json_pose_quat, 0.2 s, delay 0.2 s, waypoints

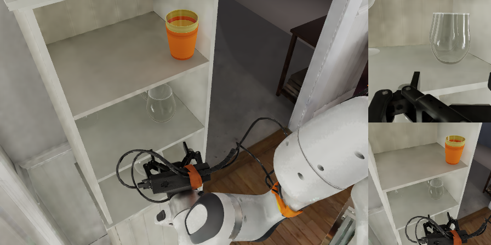R 541 144 283, 85 -52 -4, -52 -85 0, 88. Camera 146 513 981, 45 -50 -74, -74 -67 0
{"arm": {"position": [0.541, 0.144, 0.283], "rotation": [0.189, 0.694, -0.195, 0.667], "gripper": 0.088}}

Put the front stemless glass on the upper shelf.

{"arm": {"position": [0.577, 0.119, 0.337], "rotation": [0.226, 0.687, -0.237, 0.649]}}
